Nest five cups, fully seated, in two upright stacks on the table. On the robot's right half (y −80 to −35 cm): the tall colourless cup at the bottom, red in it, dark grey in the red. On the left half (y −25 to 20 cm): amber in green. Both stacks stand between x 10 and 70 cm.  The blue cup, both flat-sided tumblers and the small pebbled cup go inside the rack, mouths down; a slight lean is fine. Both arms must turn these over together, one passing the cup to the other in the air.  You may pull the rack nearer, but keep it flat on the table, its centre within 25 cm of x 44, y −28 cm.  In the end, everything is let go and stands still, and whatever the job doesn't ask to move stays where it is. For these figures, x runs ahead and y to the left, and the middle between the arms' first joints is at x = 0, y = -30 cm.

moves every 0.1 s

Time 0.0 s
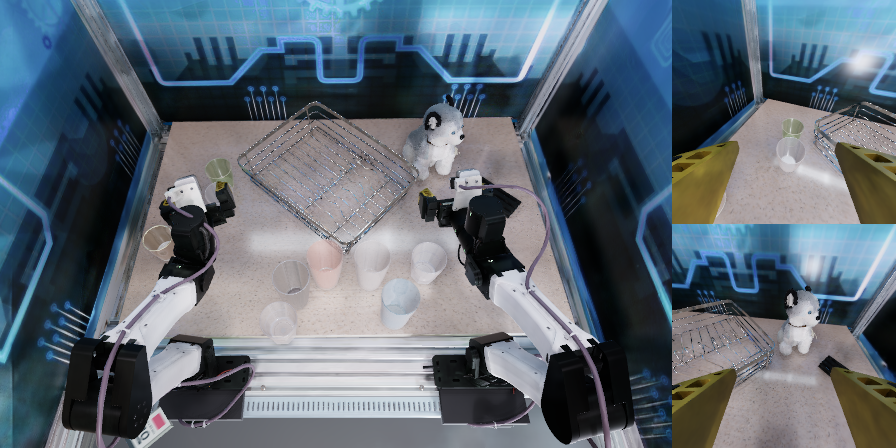C559 R561687386488530595599496514093 L419687384474518595596491528093

R488502491495495498500 L490506496492499498500
R476504481490489496500 L480512492485499496500
R476503481490489496500 L481510492485499496500
R472494477491487496500 L479503491485500494500
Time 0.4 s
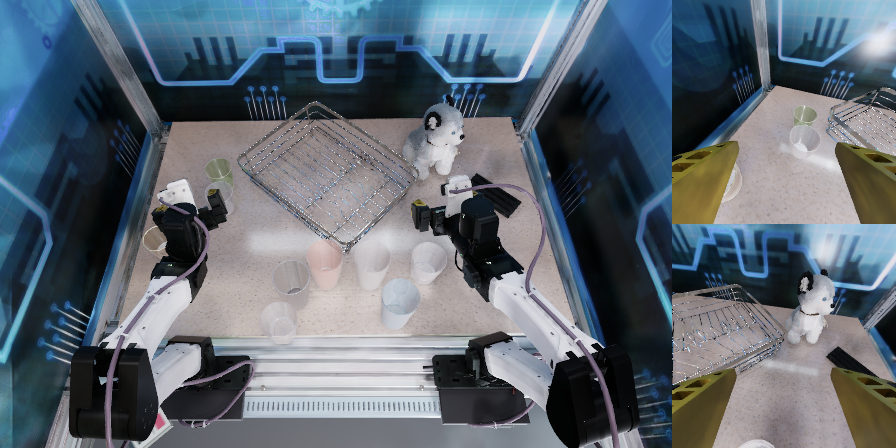C559 R556691382482540590598495521093 L413692381471532590595494532093

R470490475491485496500 L481505489482501493500
R475490480493488496500 L484502491486501494500
R474490479493487496500 L484505489483501494500
R471491477491486496500 L483509487480502493500
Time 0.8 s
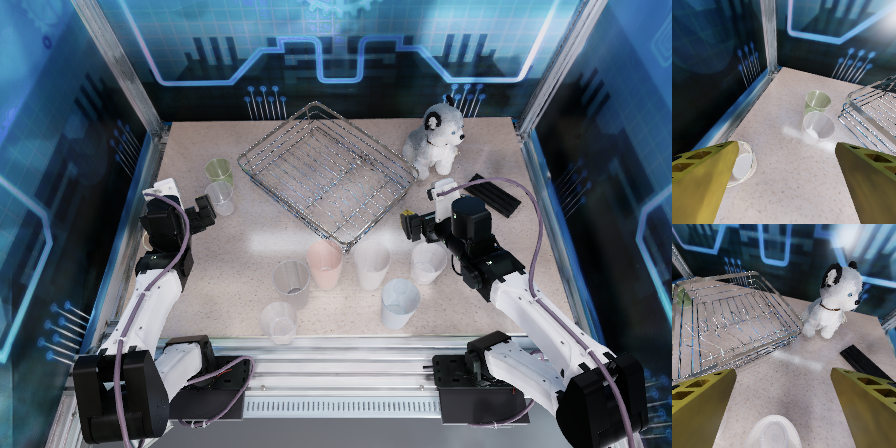C559 R547691376473548583594493534093 L406695378471548583593494536093

R465491473490484496500 L474510485477500492500
R462491472489483496500 L473516484474501492500
R463494471488483496500 L475519485473502492500
R464496471487484496500 L475518486475502493500
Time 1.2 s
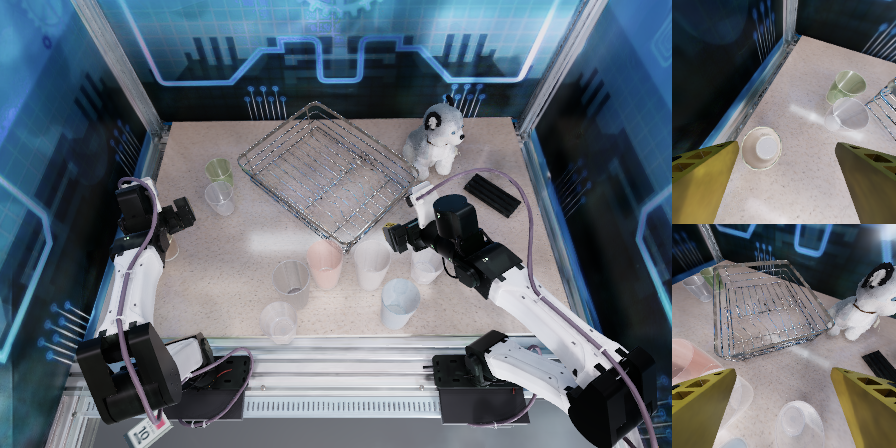C559 R535689368462557572586494551093 L394700374471569567591497542093

R464498470486484496500 L478512492482503495500
R464497469486484497500 L481509496488503497500
R464494472488485498500 L492512496492503498500
R467493476490487499500 L499512497495503499500
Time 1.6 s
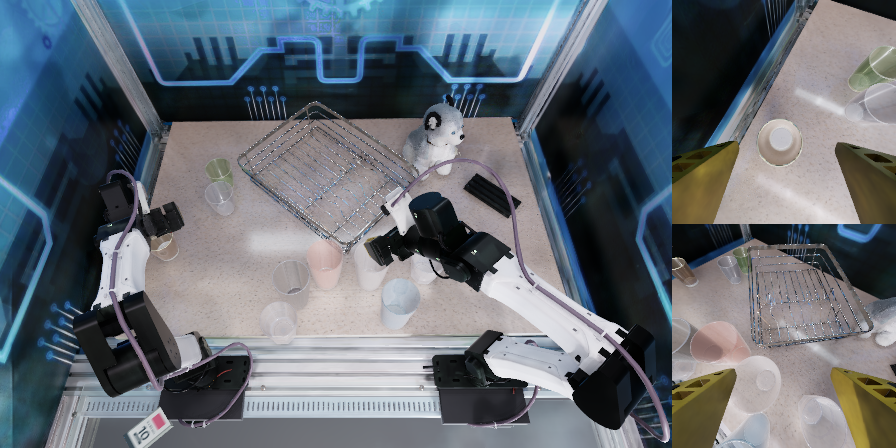C559 R523688359453567558576496565093 L388705372473578556590500544093

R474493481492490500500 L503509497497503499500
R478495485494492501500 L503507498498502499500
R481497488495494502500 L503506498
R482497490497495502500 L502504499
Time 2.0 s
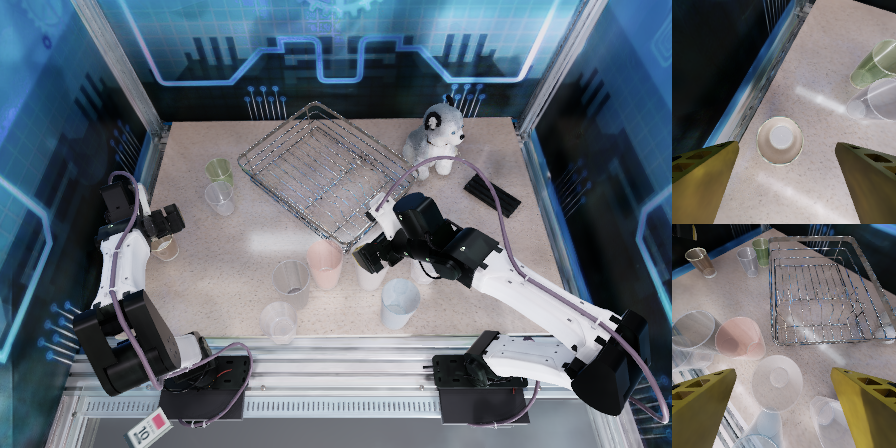C559 R517689355450570550570499572093 L388706371474579555590500543093

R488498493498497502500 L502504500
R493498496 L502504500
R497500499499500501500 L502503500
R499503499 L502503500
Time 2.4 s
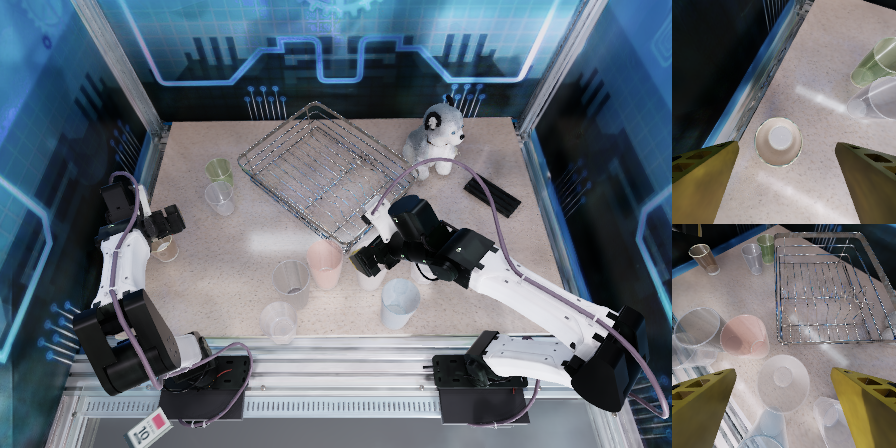C559 R515690354449571549569499573093 L389707371474580555590500543093

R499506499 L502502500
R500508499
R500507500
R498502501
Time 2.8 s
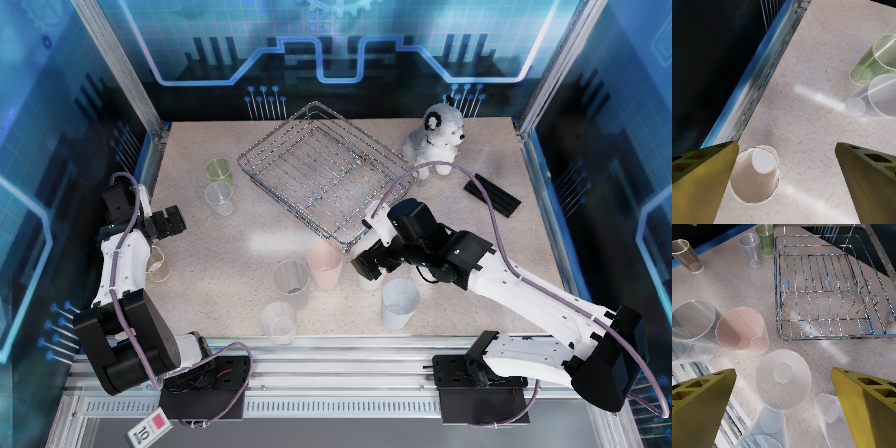C559 R516693353451573547568499573093 L389707371475580555591500542093

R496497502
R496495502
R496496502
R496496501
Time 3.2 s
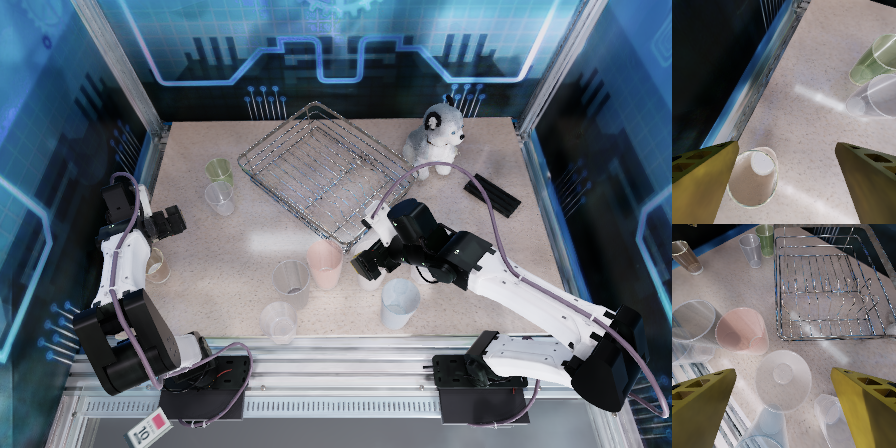C559 R516693353450572547568499573093 L389707371475580555591500542093

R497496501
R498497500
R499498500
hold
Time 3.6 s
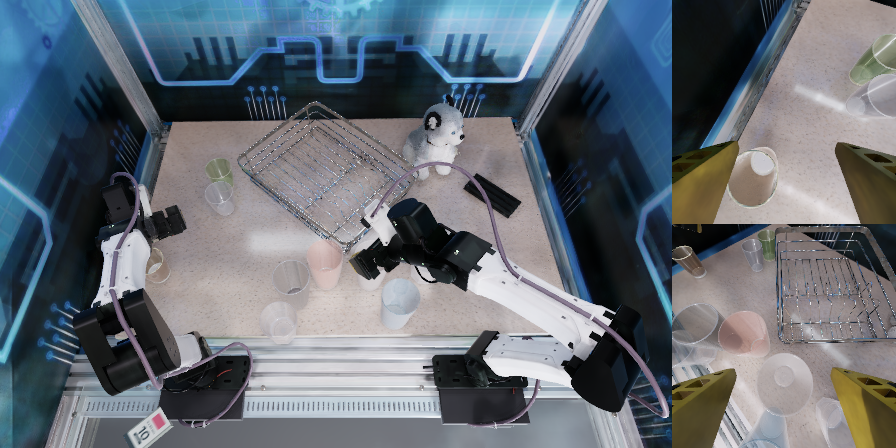C559 R515693353449571548568500573093 L389707371475580555591500542093

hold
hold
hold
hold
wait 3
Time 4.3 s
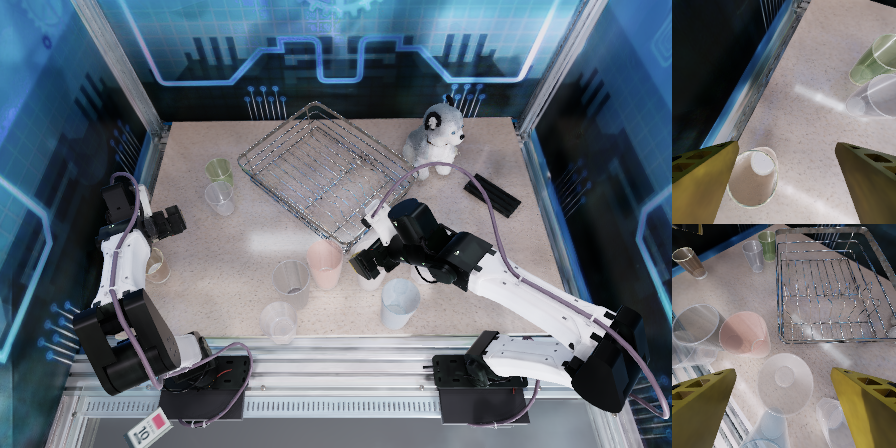C559 R515692353448571548568501573093 L389707371475580555591500542093

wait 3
R497501506502500500500 L495497495507502502500
R493503512503500501500 L490495489513503504500
R494514511 L485498479514503506500
R495526508 L483493479514503507500
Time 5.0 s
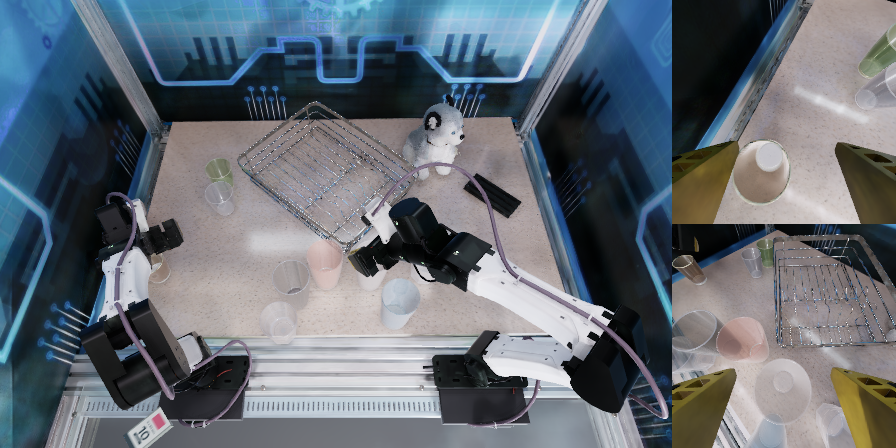C559 R515694355447569550569501572093 L386712364474577558590498543093

R496527504 L488490491512504507500
R496526503 L491492495509504506500
R496521504501499499500 L493493498508503506500
R497522503 L492493495507502506500
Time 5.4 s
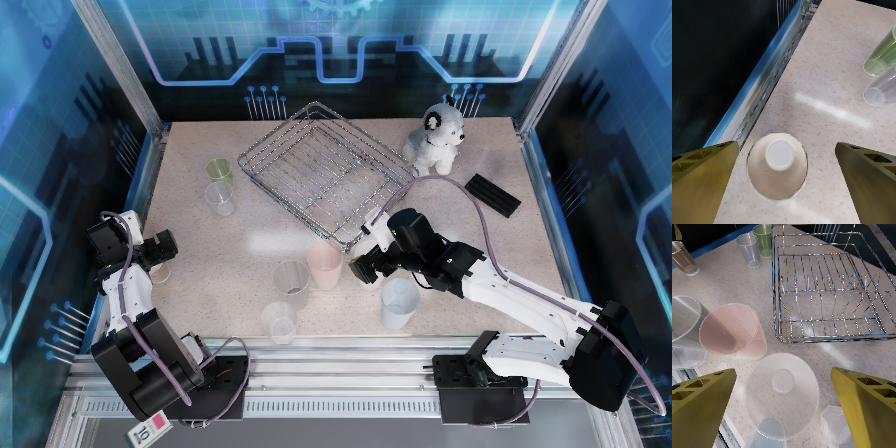C559 R515702355448570549569501572093 L384714360473573562591499542093

R497517503 L493490498507502505500
R497513503500499498500 L495492500505501504500
R497510503 L497495501504501503500
R498512502 L498499499503500502500
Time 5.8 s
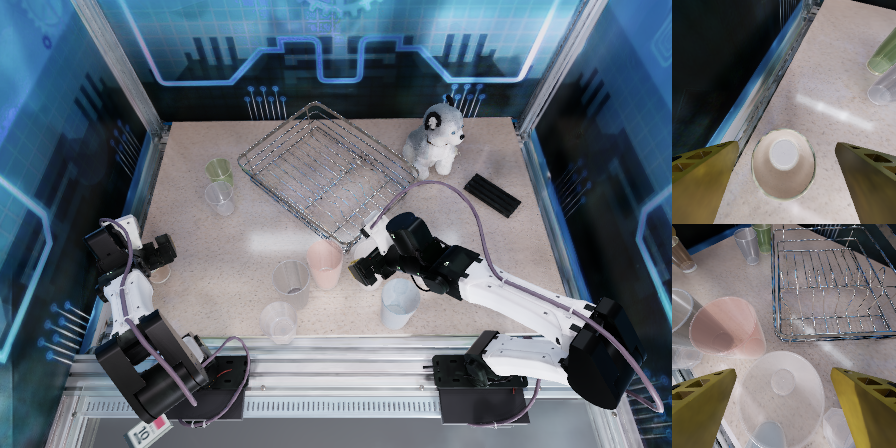C559 R515704355448569549569501572093 L383715359472572563591499541093

R499514501499499497500 L498500499502500502500
R499514501499499497500 L497499499502500502500
R498511502 L496496500503500502500
R499512501 L496495501503500502500
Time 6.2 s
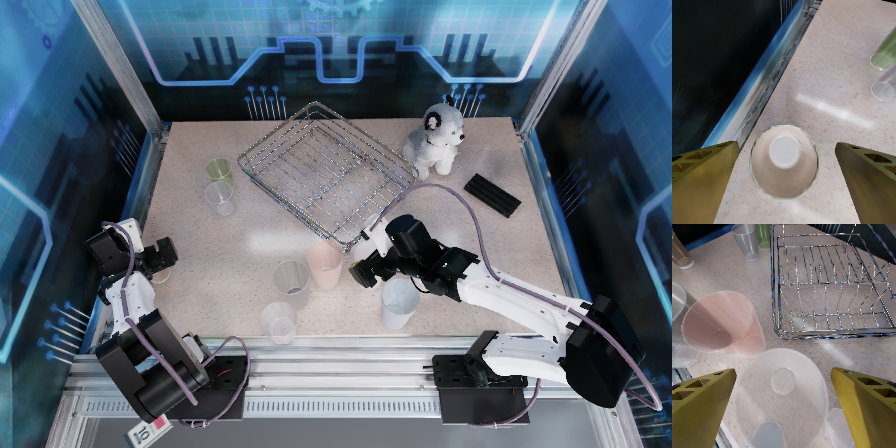C559 R515707355448570549569501572093 L383717358472572563591499542093

R499513499499499498500 L497494502503500502500
R499512499499499497500 L498494502503500502500
R498509500 L498494502503500502500
R497507501 L498494502
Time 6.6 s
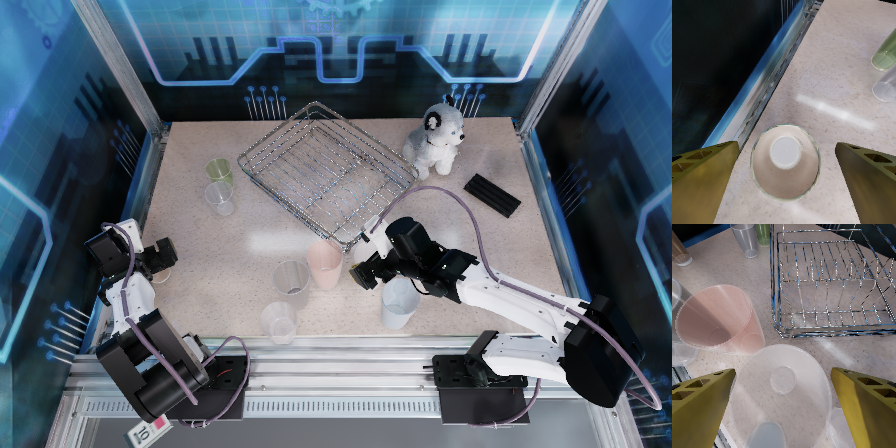C559 R515708354448570549569501572093 L383717358471572563591500542093

R498506501 L498493502
R498506501 L498494501
R498506500 L499495501
R498505501 L499497500
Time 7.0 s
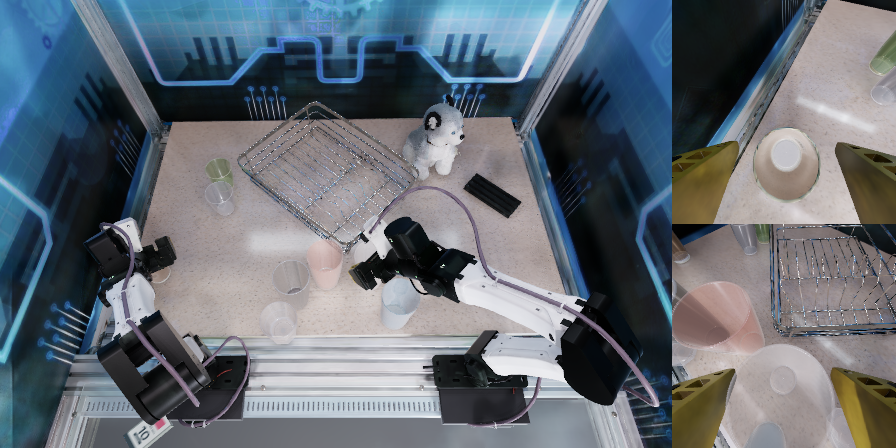C559 R515710354449571548569501572093 L382715358470570565591500542093

R499502501
hold
hold
hold
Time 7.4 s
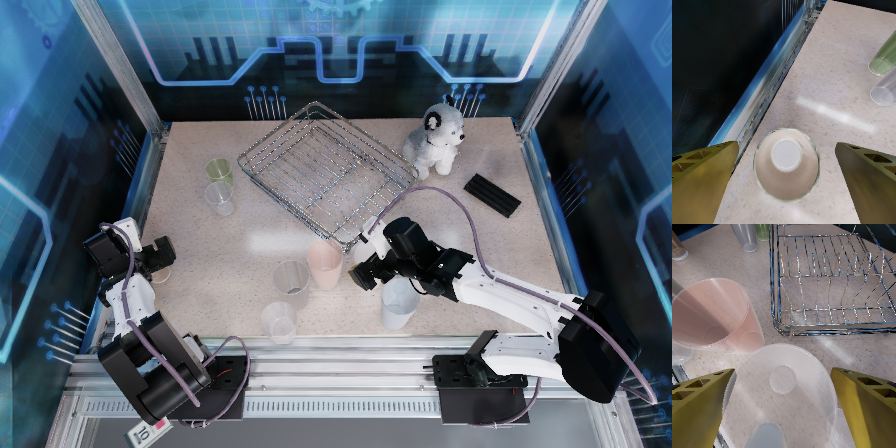C559 R515710354449572548569500573093 L382715358470570565591500542093

hold
hold
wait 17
L499508502
L498516504502500501500
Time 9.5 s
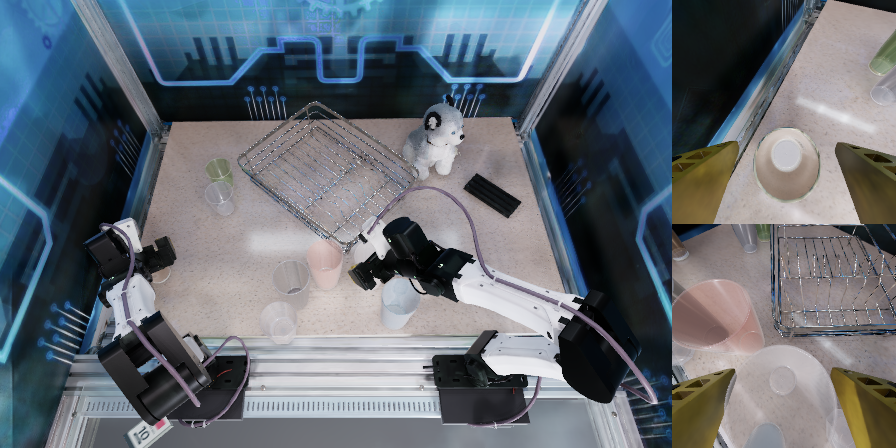C559 R515710354449572548569500573093 L382716358470570565591500542093

R500500500499500500477 L498521503501500501500
R500500500500500500477 L498522503
R500501500499500500487 L498514504500500500500
R501501500499500500490 L498510504
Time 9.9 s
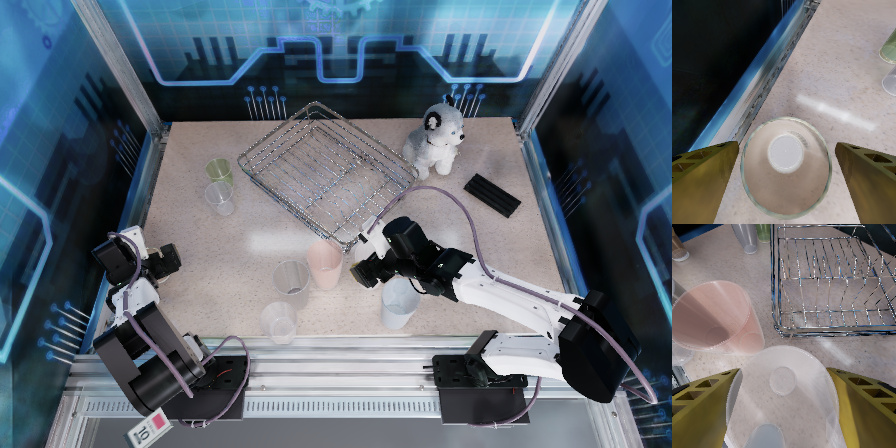C559 R515710355449572548569500573081 L383723357471571564591500542093

R505487503501503499490 L498506504
R510473506502506498490 L499505503
R515470507502513498490 L499503503
R520474505502519500490 L499502503
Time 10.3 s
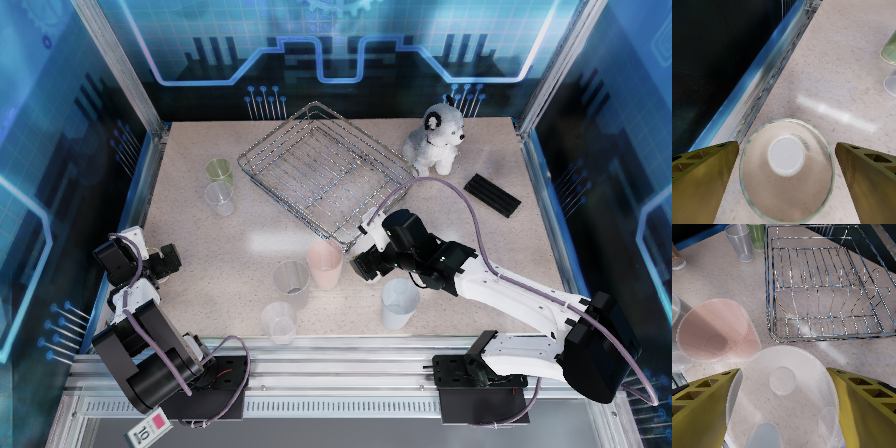C559 R515703357452571553572497569081 L382723358470570565591500542093

R526486502500524501490 L499503502
R529495502499526501490 L499503502
R527500504498526503490 L499501501500500500466
R524502505498525505490 L500500501500500500466
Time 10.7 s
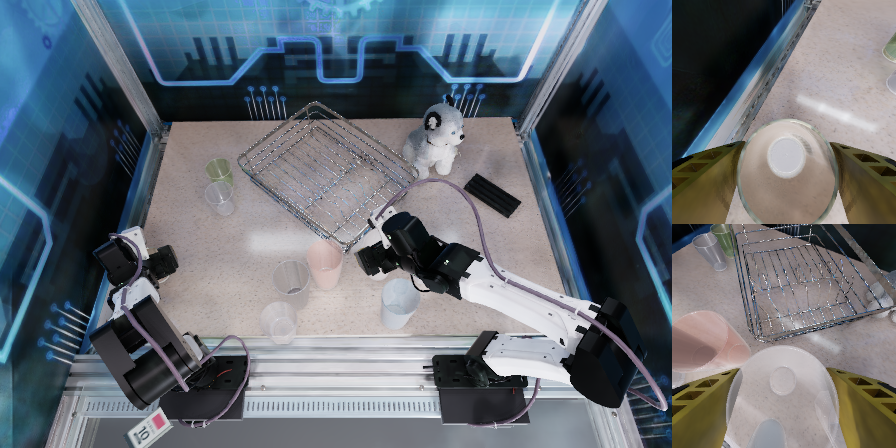C559 R521701359464570561585499553081 L382724358471570565591500542075

R521511504499518504490 L500499501500500500482
R520521502499511502490 L500500500500500500489
R517527499498507499490 L502488499499500499489
R513524498499505499490 L504476500498501497489
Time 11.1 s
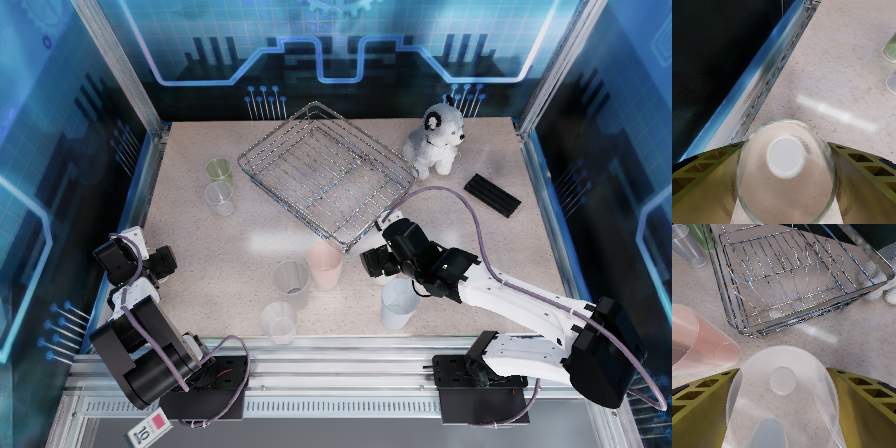C559 R525707358469573562589499545081 L382724358471571564591499542071

R508512501501504501490 L509466510499506498490
R506507502501504501490 L513459521500512499490
R506505502501504501514 L519463529500517499490
R506504502501504501513 L523469530499519498490
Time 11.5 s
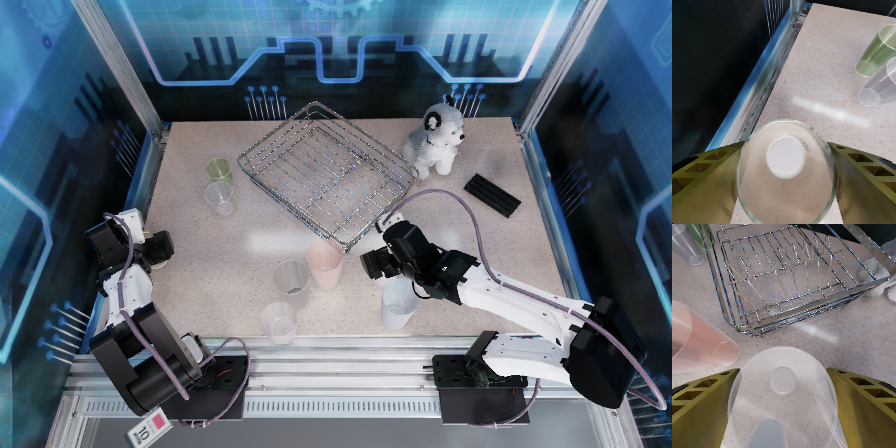C559 R525708358469572562590500545087 L384713365477570568595500533071

R506505502501504501510 L524477531498520498490
R507506501500504500500 L526480531498521498490
R508494497498502499500 L526480532498521498490
R507480494497501499500 L526478532499521498490
